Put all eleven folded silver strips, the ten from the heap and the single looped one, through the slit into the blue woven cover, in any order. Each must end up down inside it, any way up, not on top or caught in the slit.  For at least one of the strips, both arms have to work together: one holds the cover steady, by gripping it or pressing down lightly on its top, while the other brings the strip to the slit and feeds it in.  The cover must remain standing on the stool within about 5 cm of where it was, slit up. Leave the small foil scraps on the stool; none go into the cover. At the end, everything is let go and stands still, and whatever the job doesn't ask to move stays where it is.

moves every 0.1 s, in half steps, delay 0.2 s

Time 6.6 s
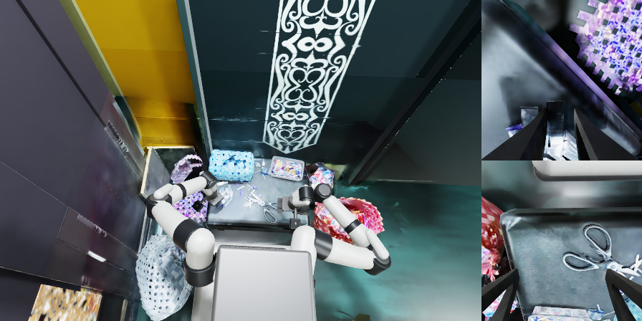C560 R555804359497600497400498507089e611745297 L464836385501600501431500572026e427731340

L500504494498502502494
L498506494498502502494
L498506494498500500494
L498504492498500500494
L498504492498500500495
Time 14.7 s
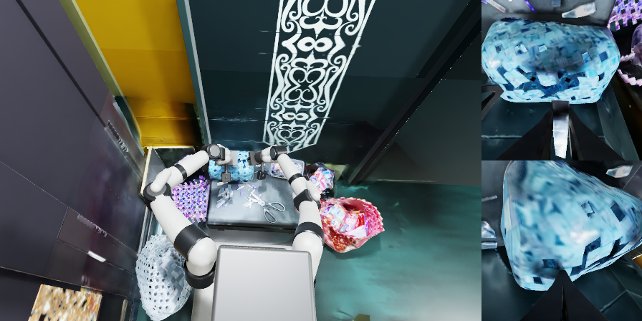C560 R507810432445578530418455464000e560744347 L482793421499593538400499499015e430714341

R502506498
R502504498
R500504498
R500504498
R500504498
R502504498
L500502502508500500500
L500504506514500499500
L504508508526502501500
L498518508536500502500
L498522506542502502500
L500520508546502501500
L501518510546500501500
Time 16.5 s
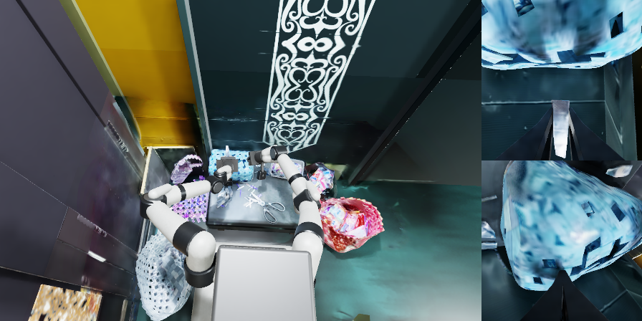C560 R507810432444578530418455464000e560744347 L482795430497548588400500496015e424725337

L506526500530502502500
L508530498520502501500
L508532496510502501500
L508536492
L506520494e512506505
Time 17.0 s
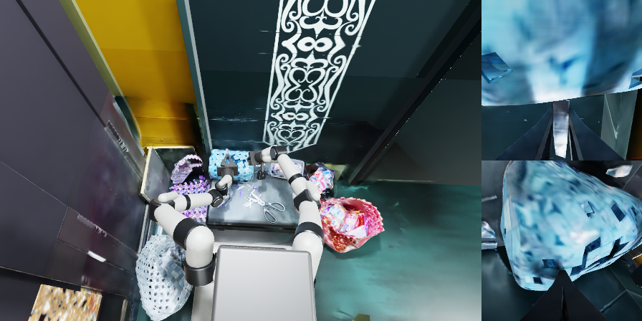C560 R507810432444578530418455464000e560744347 L482800432496521598400500496015e428738339

L506506496e508496506
L504498500
L502496502
hold
hold
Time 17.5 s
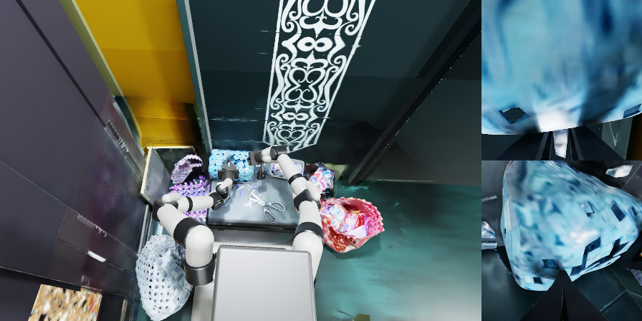C560 R507810432444578530418455464000e560744347 L483805430497521598400500497015e430741339

hold
hold
hold
L502500500500500500514
L500500500500500500511
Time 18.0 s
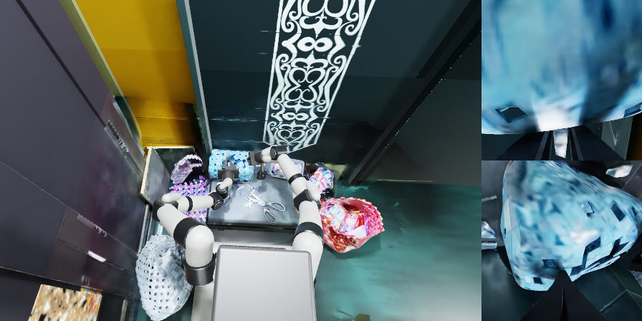C560 R507810432444578530418455464000e560744347 L483804431497520598400500497015e430741339

L500500500500500500507
hold
hold
hold
hold
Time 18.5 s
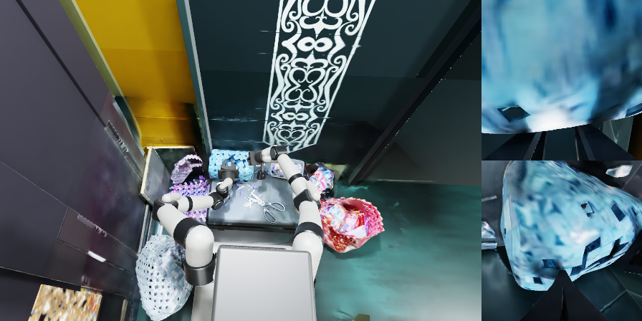C560 R507810432444578530418455464000e560744347 L483804431497520598400500497026e430741339

hold
L497498486492504502500
L493498474484508507500
L489494453469520514500
L478496437459524520500
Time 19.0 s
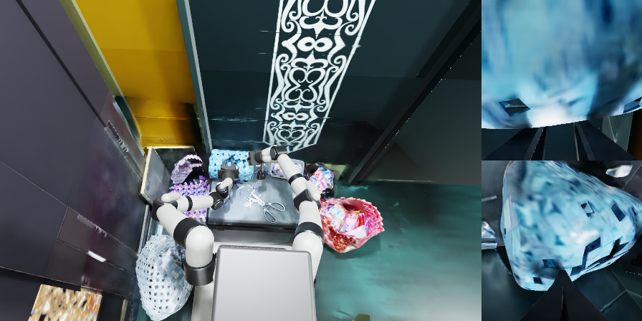C560 R507810432444577530418455464000e560744347 L483804429498523597400499498026e429738339

L472490431457528522500
L474494433455528523500
L476504429453528523500
L480510429453530521500
L480518431451530521500
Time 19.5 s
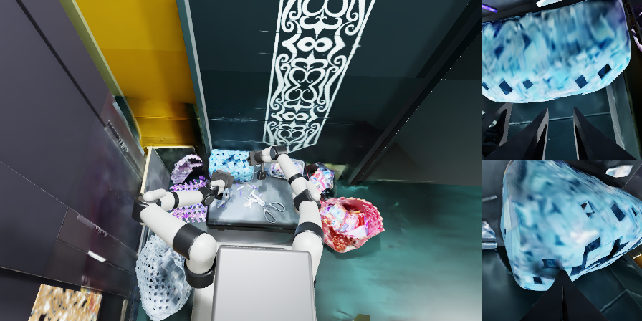C560 R507810432444577530418455464000e560744347 L479805413511559580404486524026e421718332

L480522431451530523500
L482530435451530523500
L484536435451530523500
L490542436451530521500
L490548436451530521500
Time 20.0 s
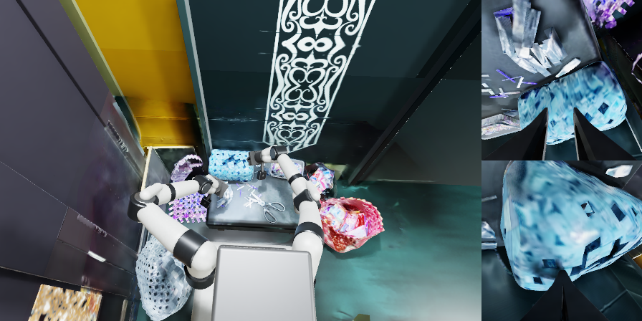C560 R507810432444577530418455464000e560744347 L473811396513589543417486554026e423708331

L489550447457528520500
L493550452461526518500
L496554462473518512500
L498554472484510507500
L499546480492504504500
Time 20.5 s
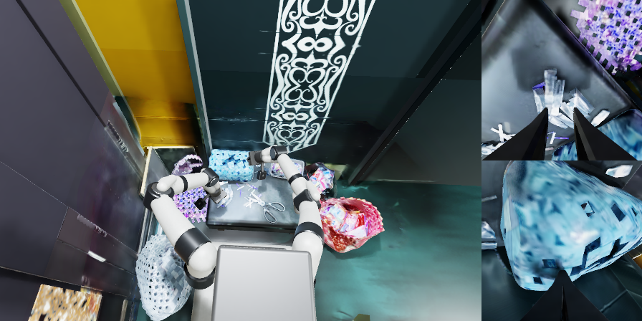C560 R507810432444577530418455464000e560744347 L470822384503600506433497575026e432711340

L497538486
L498520492
L496510496
L498504498
L498504498
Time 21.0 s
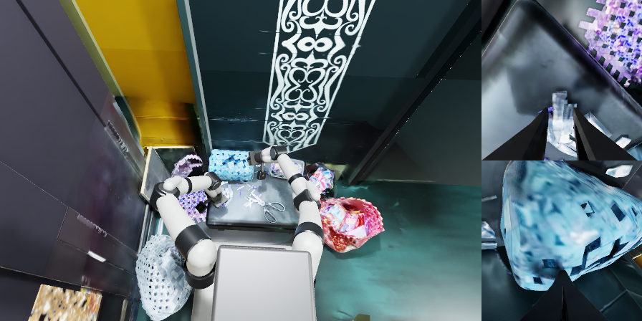C560 R507810432444577530418455464000e560744347 L470830380501600500435500576026e435717342

hold
hold
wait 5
L500502504496502496500
L500504508492504494500
L503504510490504493500
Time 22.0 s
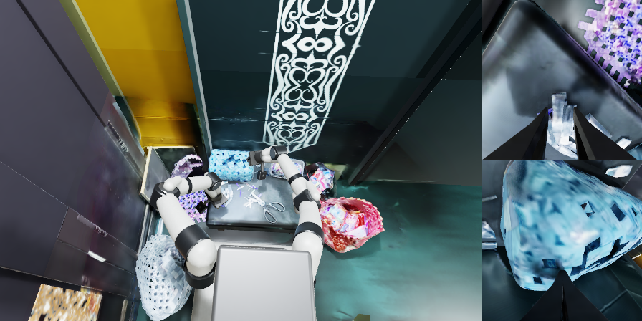C560 R507810432444577530418455464000e560744347 L470830381501600500436500577026e435718343

L506502508494504492500
L506502508494504492500
L507502510492504492500
L507502512492504492500
L513502511494502492500
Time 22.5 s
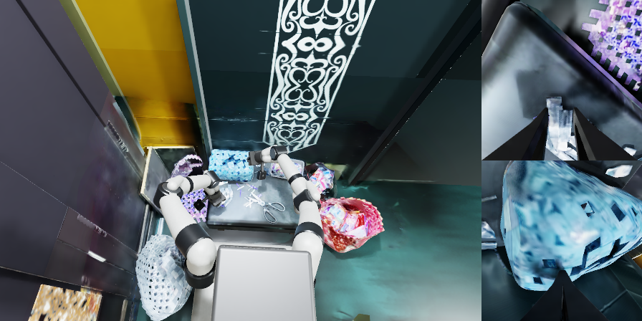C560 R507810432444577530418455464000e560744347 L468832382504600492439509579026e437720344

L511504509496500492500
L508506508498500494500
L504508504
L502506500
L496506498
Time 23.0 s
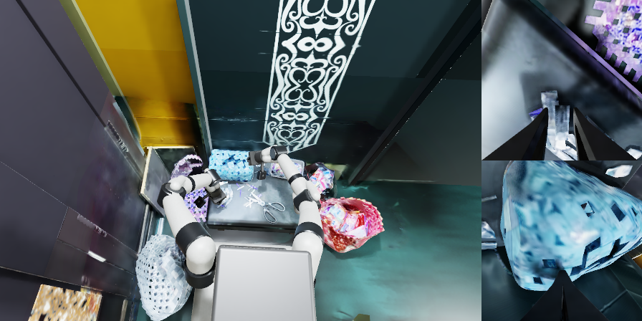C560 R507810432444577530418455464000e560744347 L470834384508599489442514580026e439724345

L500504498
L502504498
L502506498
L500500500500500500500
L500500500
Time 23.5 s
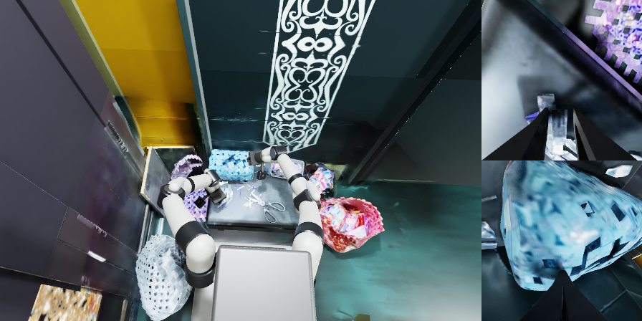C560 R507810432444577530418455464000e560744347 L470835384508599489441514580026e438726345

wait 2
L500502500
L500504500498500498500
L500504498498500498495
L500504498498500498495
L502504498496500498494
L502504498496500496494
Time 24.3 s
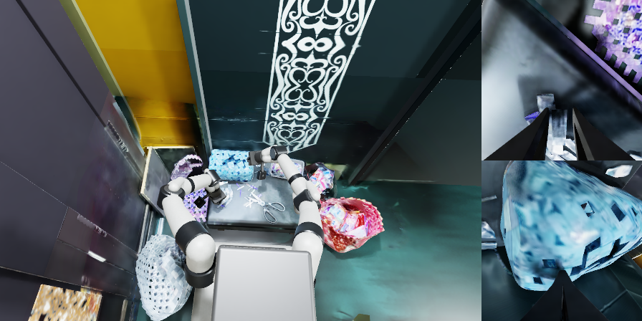C560 R507810432444577530418455464000e560744347 L470835384508599489441514580023e438727345

L502502496496500496494
L502502496496500498494
L502502498498502498495
L500502500498502498495
L502500500498500498495
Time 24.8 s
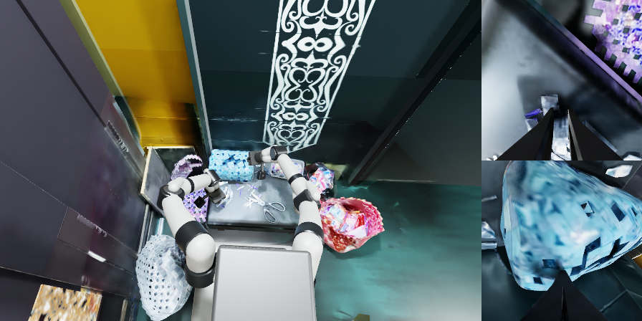C560 R507810432444577530418455464000e560744347 L470835385509599489441514579014e437727345

L504500500498500498495
L502484500498500498507
L502468502
L502442504
L494424508
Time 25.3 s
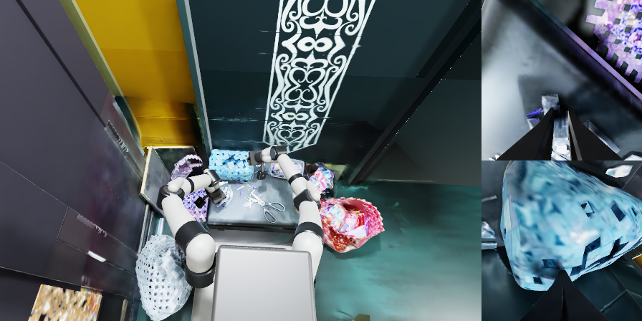C560 R507810432444577530418455464000e560744347 L471835384509599488441515580014e437726345

L495434512
L497450512
L498474506
L498488504
L498492506
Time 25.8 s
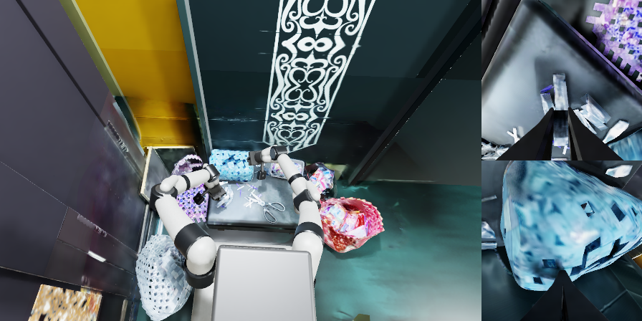C560 R507810432444577530418455464000e560744347 L470822384509599488441515579014e433720342

L498494506
L500496504
L500496504
hold
hold
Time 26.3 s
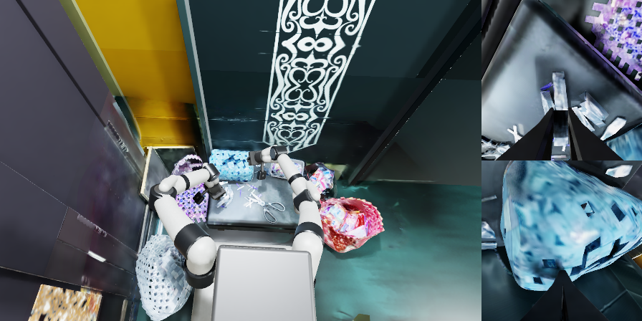C560 R507810432444577530418455464000e560744347 L470821384509599489441514579014e432719342

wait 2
L502494506506496498500
L505488512510492495500
L507476526520484493500
L510466537529478488500
L513458545535476486500
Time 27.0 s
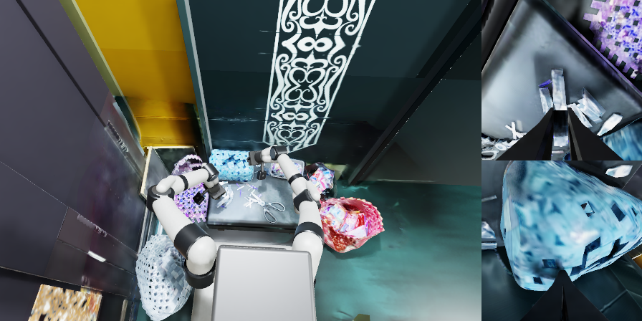C560 R507810432444577530418455464000e560744347 L470820385510599494438511578014e430718340

L509456550537472488500
L511458549537472486500
L513462549535472486500
L509466552535472486500
L511468551537472486500
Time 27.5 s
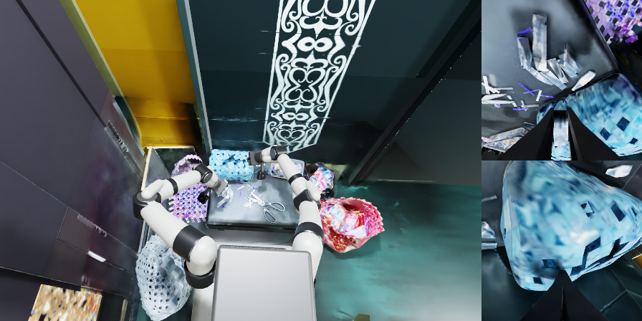C560 R507810432444577530418455464000e560744347 L474811396519594527423497563014e422714333

L513476547535472486500
L512480543533472486500
L513484545535472486500
L513486545535472484500
L511492545533474486500
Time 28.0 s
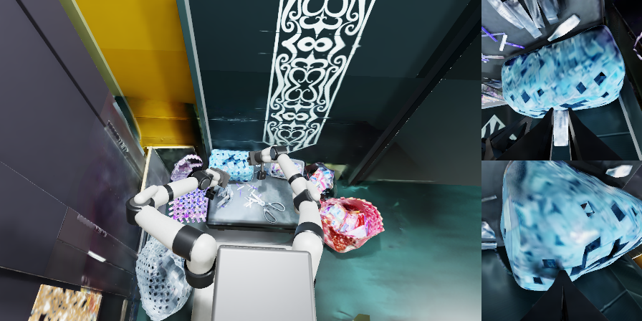C560 R507810432444577530418455464000e560744347 L478803410518577561409489540014e417715329

L513496545533474486500
L517498547535474486500
L521500549535474486500
L515504547533474486500
L516504543531476486500
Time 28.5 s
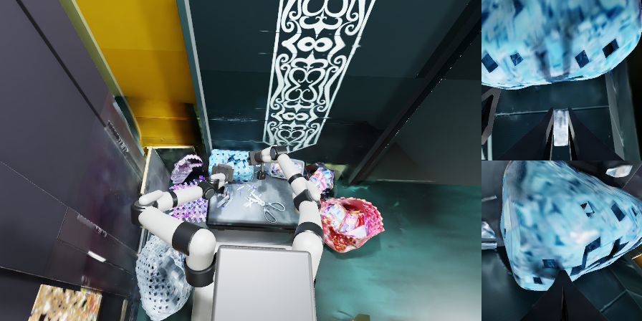C560 R507810432444577530418455464000e560744347 L480800422508551586401492514014e418725332

L516514529524482491500
L513522519516488493500
L506526508508494496500
L502526500
L500516498
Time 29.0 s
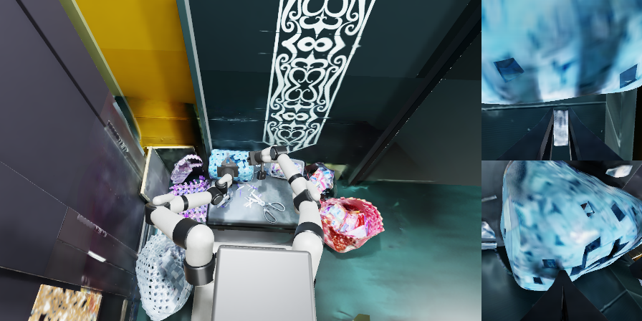C560 R507810432444577530418455464000e560744347 L483802430497532595400499497014e424739336

L500506500
hold
hold
hold
hold
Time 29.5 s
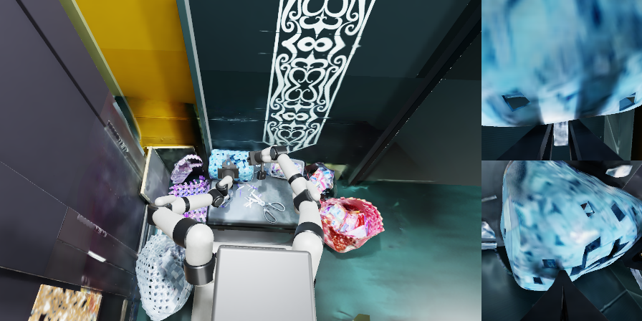C560 R507810432444577530418455464000e560744347 L483805430497531595400499497014e425742336

hold
L500498500500500500514
L500498500500500500512
L500500500500500500508
hold
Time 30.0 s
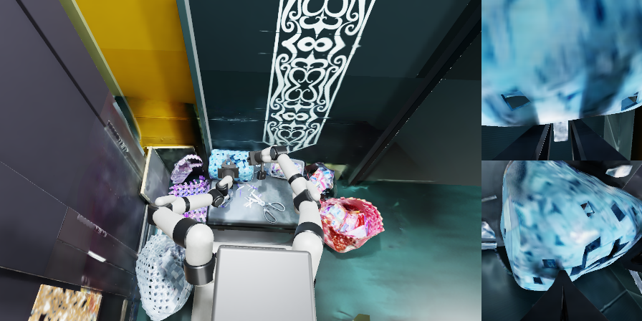C560 R507810432444577530418455464000e560744347 L483805430497531595400499497021e425742336

hold
hold
hold
hold
L497498486492504502500
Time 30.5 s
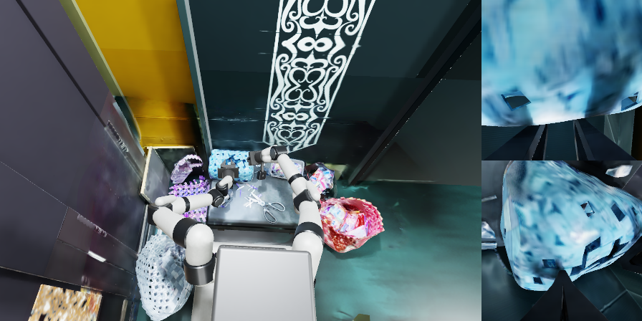C560 R507810432444577530418455464000e560744347 L483805430497531595400499497025e425741336

L493496474486508507500
L485494453473518514500
L476498437461526518500
L472496429457530520500
L472494431457530520500
L474506427455530521500
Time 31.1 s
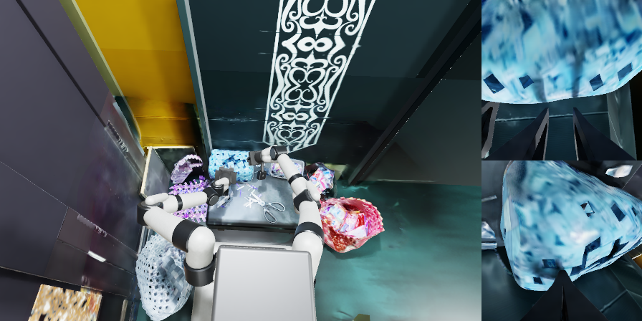C560 R507810432444577530418455464000e560744347 L481805420506551586401491512025e420729333

L476510427455530521500
L480518427455530521500
L482522427453532521500
L482532429453532521500
L482536433453530521500
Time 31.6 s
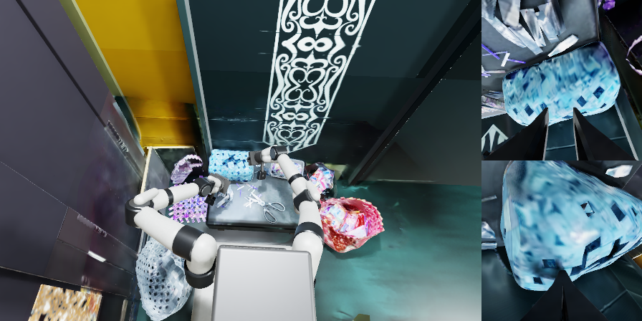C560 R507810432444577530418455464000e560744347 L475808401513582556411484543025e417714329

L488544433453532519500
L486548437453532521500
L487548447459528518500
L495546454463524516500
L498548464474516509500
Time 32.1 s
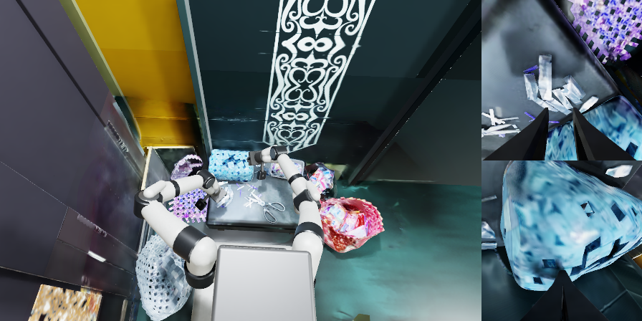C560 R507810432444577530418455464000e560744347 L470818386506598516429493570025e424714335

L500552472486508505500
L499544480492504502500
L495534488
L502518494
L504506494
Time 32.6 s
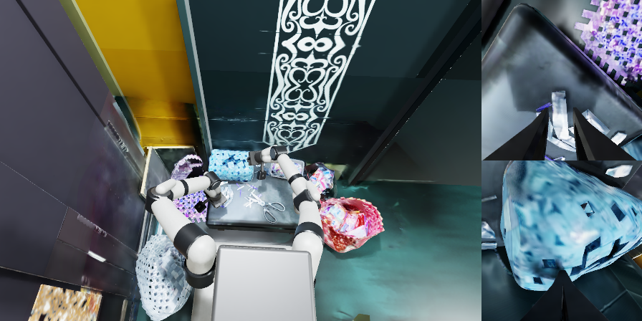C560 R507810432444577530418455464000e560744347 L469828380499600502437498578025e429720340

L502502496
L500502496
L500502496
L500502496
L500502496
hold
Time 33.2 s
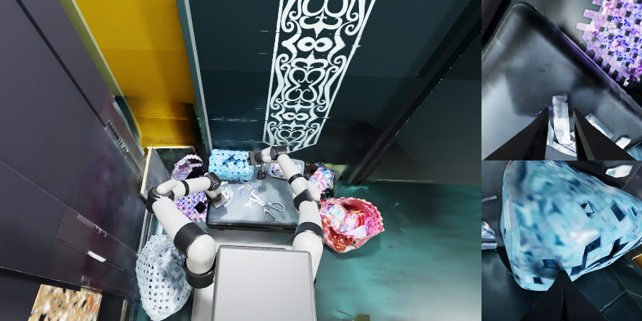C560 R507810432444577530418455464000e560744347 L469830380500600501437499578025e430722341

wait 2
L500512498500498498500
L498522496500496498500
L498524496
L500520498
L502514502
L500512502
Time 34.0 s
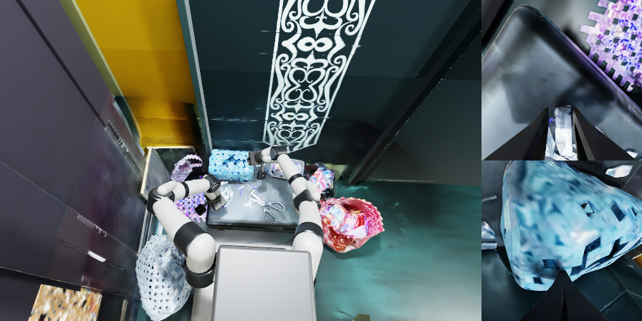C560 R507810432444577530418455464000e560744347 L469834379501600500436501577025e430724341

L498508502500498502495
L498504502500498502495
L500502502500500500494
L502502500500500500494
L502504500500500500494
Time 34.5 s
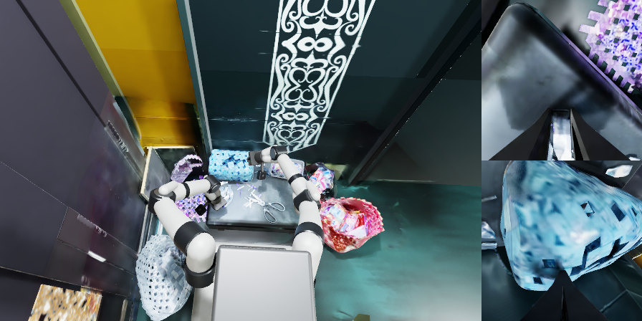C560 R507810432444577530418455464000e560744347 L469836379501600500436500576020e430725341

L504504498500500500494
L504502498500500500495
L504502498500500500495
L504488496500500500507
L504472496
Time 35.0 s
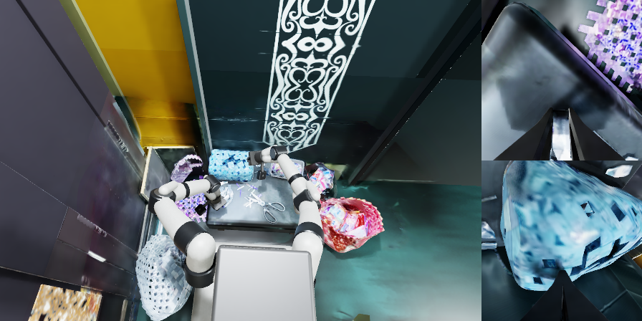C560 R507810432444577530418455464000e560744347 L468836380500600501436500576016e430725341

L502446498
L492426504
L488438507
L492456502
L496478496
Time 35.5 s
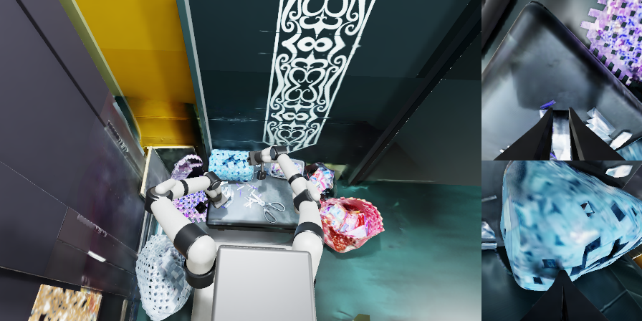C560 R507810432444577530418455464000e560744347 L470826379502600501436500577016e429719340

L498490496
L496496498
L496496498
hold
hold
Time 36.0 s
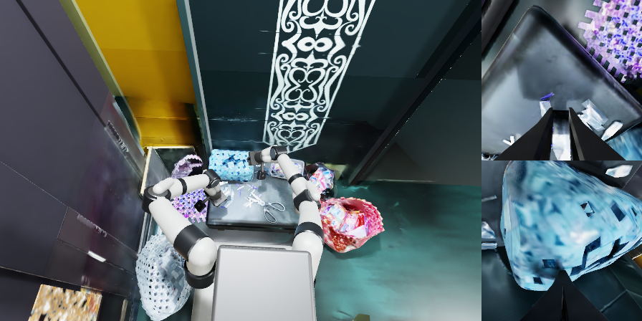C560 R507810432444577530418455464000e560744347 L470822379501600501436500577016e428716339

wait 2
L502494508506496498500
L505488514510494495500
L508474528521488489500
L512462541531482484500
L513454551535478484500
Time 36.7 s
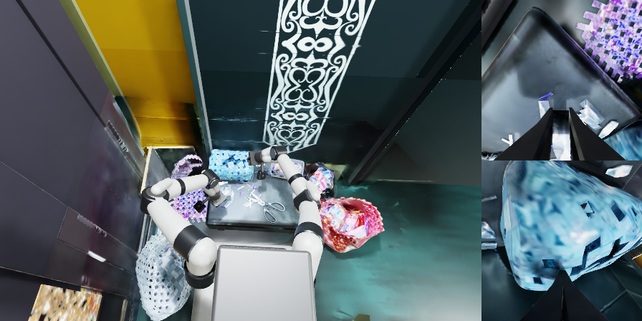C560 R507810432444577530418455464000e560744347 L469821380502600505434498575016e427715337

L511454555537476484500
L513458555539478482500
L513460555539478482500
L511464555539476482500
L515470551537476482500
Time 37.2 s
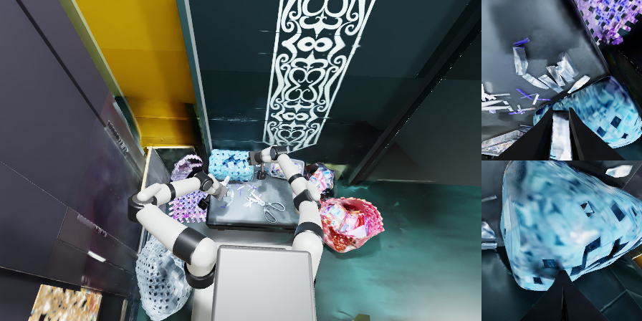C560 R507810432444577530418455464000e560744347 L473810392512592537420487558016e420710330

L513476551535478482500
L515478553537478482500
L515480555537478484500
L517484553537478484500
L519488555537480482500
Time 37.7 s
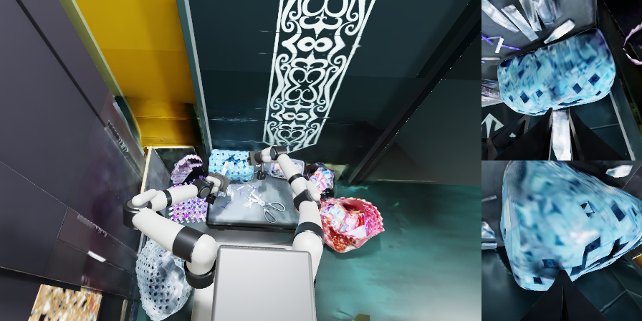C560 R507810432444577530418455464000e560744347 L476803406513572568408484535016e416714327

L523492555537480482500
L519496557537478482500
L521498557537480482500
L523504553535482484500
L523508547533482484500
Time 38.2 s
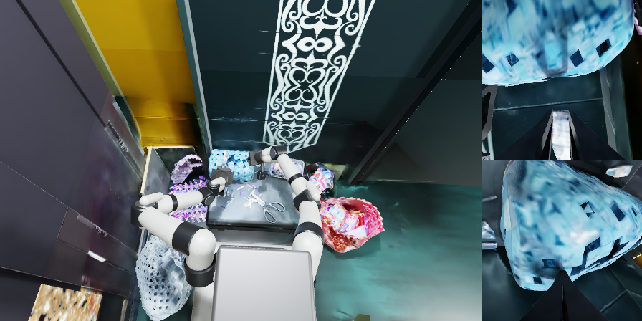C560 R507810432444577530418455464000e560744347 L479799421505543590401490511016e418726331

L520516533523486487500
L517522521517490489500
L511526509510496493500
L506528500e523514511
L506514500e515500509
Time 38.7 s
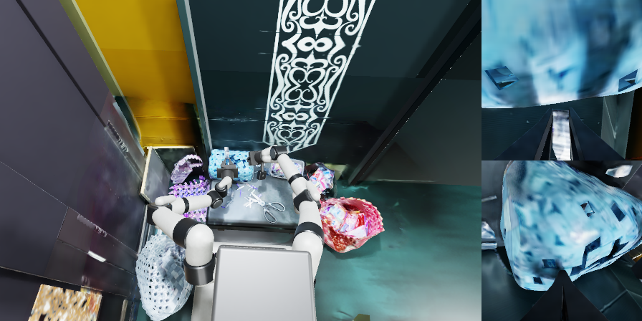C560 R507810432444577530418455464000e560744347 L482802430496522597400499496016e426741336

L506500504
L506494504
L504494502
L504494504
L504496504
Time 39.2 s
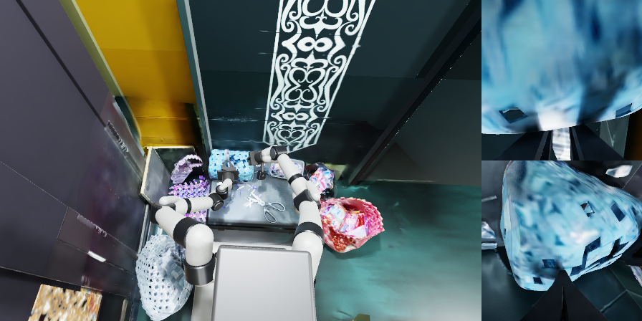C560 R507810432444577530418455464000e560744347 L482806430496522597400500496016e428743337

L504496502
hold
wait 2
L500500500500500500514
L500500500500500500511
L500500500500500500506
